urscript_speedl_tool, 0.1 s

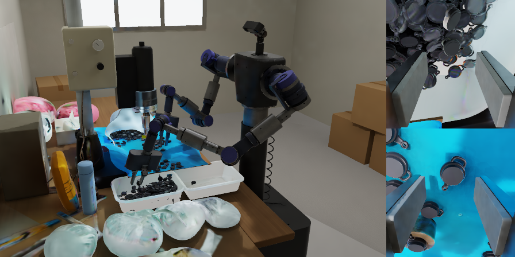R -175 791 1916, -15 97 -20, 82 1 -58, 36. L -268 808 1474, -33 94 8, -83 -25 -50, 37. Camera 930, 0 34 94, 100 0 0

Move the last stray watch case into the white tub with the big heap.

speedl(in_tool([0.000, 0.000, 0.000, 0.00, 0.00, 0.00]), a=5) # right
rq_move(155) # right
speedl(in_tool([-0.065, -0.287, -0.036, 0.35, -0.14, 0.28]), a=5) # left
rq_move(156) # left
